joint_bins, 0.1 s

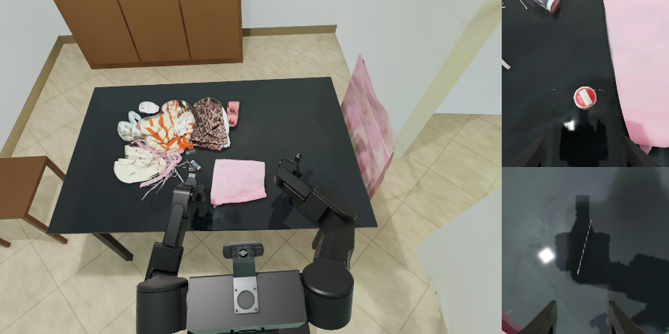R joints -52 22 61 -73 -51 -76 83, 530 -213 67, 13 -10 -99, -57 -82 1, 35. L joints 22 -15 -15 97 19 5 -80, 502 188 101, 55 -12 -83, -21 -98 0, 50. Camera -121 -8 1211, 55 -3 -84, -7 -100 0

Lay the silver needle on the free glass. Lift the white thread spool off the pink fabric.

128 128 127 130 127 129 128 91 128 128 128 126 128 127 131 127
